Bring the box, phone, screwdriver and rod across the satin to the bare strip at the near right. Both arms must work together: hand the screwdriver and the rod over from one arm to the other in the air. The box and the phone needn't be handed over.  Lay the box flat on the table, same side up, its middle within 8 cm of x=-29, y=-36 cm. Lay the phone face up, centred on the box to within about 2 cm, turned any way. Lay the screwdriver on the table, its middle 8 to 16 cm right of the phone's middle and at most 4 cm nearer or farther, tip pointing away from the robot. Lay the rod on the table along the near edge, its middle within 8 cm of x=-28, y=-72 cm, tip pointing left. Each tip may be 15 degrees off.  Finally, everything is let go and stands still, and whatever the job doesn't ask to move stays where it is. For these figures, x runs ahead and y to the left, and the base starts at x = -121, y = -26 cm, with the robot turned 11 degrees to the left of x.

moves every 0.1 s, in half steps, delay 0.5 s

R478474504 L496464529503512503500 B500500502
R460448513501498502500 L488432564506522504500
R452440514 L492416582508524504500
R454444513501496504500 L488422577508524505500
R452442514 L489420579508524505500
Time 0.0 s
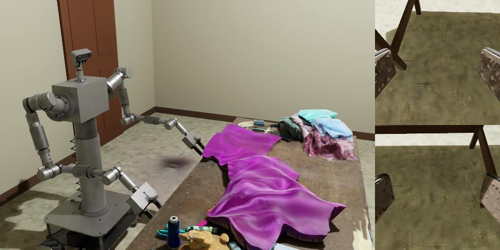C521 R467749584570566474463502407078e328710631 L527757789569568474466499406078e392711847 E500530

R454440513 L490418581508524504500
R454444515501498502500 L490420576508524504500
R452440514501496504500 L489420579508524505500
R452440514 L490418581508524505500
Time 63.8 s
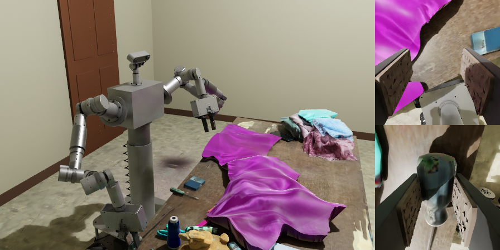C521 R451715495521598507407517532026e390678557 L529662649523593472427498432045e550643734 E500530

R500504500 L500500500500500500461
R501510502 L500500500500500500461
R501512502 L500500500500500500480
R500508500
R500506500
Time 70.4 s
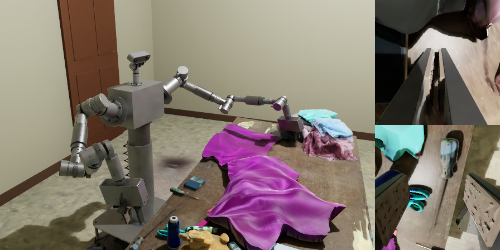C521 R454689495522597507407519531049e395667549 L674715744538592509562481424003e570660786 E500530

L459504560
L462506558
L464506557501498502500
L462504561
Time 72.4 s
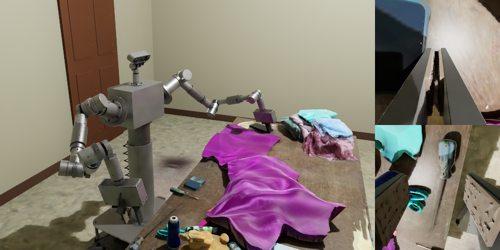C521 R453689495522597507407519531049e394667549 L642716787537592511566482427003e548681832 E500530

L456502559500490500500
L469502542501494502500
L469504542501492502500
L461502552500490500500
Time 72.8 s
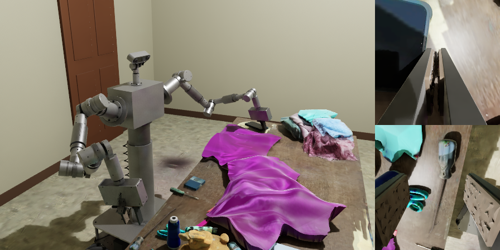C521 R453689495522597507407519531049e394667549 L635716797537592513569482430003e542682839 E500530

L454502558500488500500
L469502538500492500500
L467504539500492500500
L457502549500488500500
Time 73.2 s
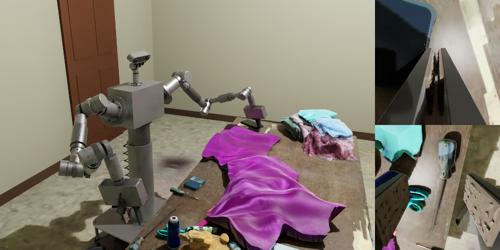C521 R453689495522597507407518531049e394667549 L628715807537592515573482434003e535683846 E500530

L466504540501490502500
L475502529501494502500
L474502527500494500500
L477504523501494502500
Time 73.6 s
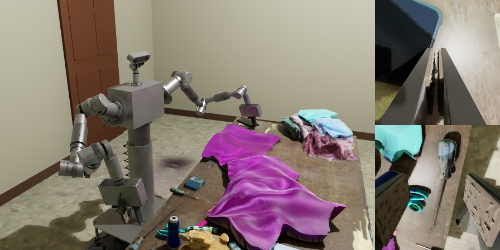C521 R452689495522597507407519531049e394667549 L621715816537592517577481439002e528684851 E500530

L484504517
L500500500500500500500
L500500500500500500500
L493508504
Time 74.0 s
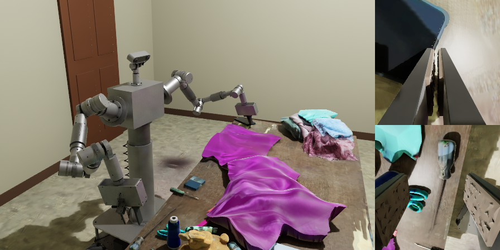C521 R452689495522597507407519531049e394667549 L615715823536591519580480444002e522684854 E500530

L495506503
hold
hold
L502492499499504503500
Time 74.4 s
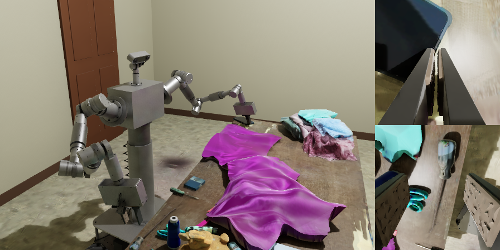C521 R452689495522597507407519531049e394667549 L614714825535591520581481445002e519684856 E500530

L505484497498508504500
L513488494496520509500
L517496494497532514500
L517498494495534515500
L519496496495534515500
L515502498494532513500
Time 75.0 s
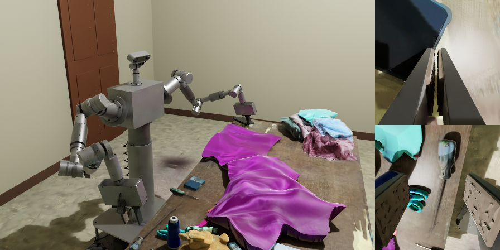C521 R453689495522597507407519531049e394667549 L613715825534592518580482443002e520684856 E500530

L511506498494528513500
L506506499496518509500
L503504501498510504500
L498508501499510503500
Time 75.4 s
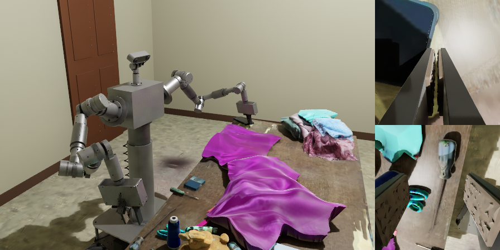C521 R453689495522597507407519531049e394667549 L615715825526596509567489427002e524680857 E500530

L499508503499510505500
L499508503499510505500
L500506500
hold
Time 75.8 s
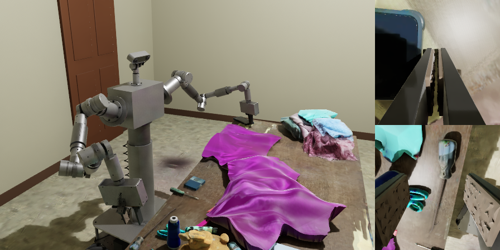C521 R453689495522597507407519531049e394667549 L617716825519598502554491417002e528677858 E500530

hold
hold
hold
L500500507
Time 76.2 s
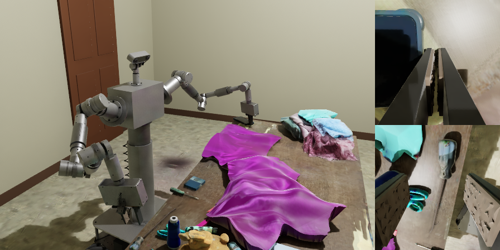C521 R453689495522597507407519531049e394667549 L616718825516599500549492413002e528676859 E500530

L499498514499498498500
L493498523
L488502531500496500500
L484502535
L483500534501496502500
L485500530
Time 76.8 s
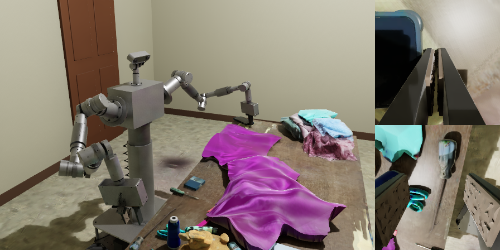C521 R453689495522597507407519531049e394667549 L617718825516599499548491413002e527676859 E500530

L488500526500496500500
L488502523
L490502518
L495498510
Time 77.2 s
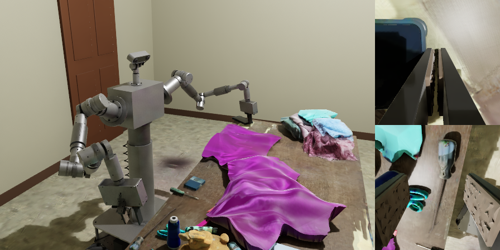C521 R453689495522597507407519531049e394667549 L615717831518598499550490414002e524676862 E500530

L499494503500498500500
L502464496
L505436492
L493426500502490487500
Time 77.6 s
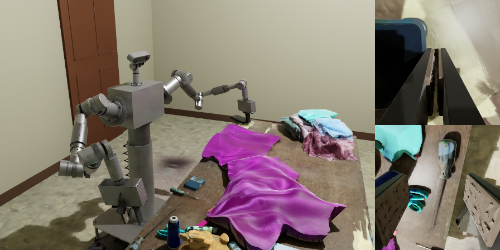C521 R453689495522597507407519531049e394667549 L613717836517598500552490415002e521675864 E500530

L478428506503480477500
L464446515504474476500
L463464516503474475500
L462466514502474473500
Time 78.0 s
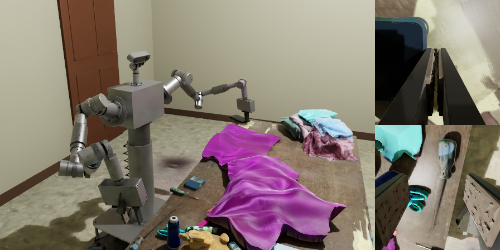C521 R453689495522597507407519531049e394667549 L611713837516599500553492416002e520675864 E500530

L460466515503474475500
L460466515503474475500
L462466514503474475500
L462468514503474475500
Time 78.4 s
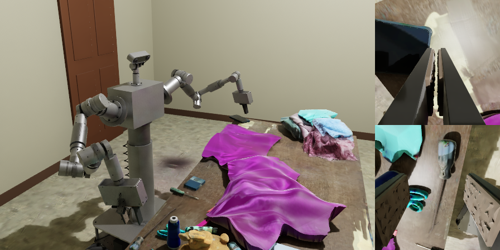C521 R452689495522597507407519531049e394667549 L608698838532595506563483424002e515675866 E500530

L462468514502474473500
L462466514502474473500
L462466514503474475500
L479482508502486487500
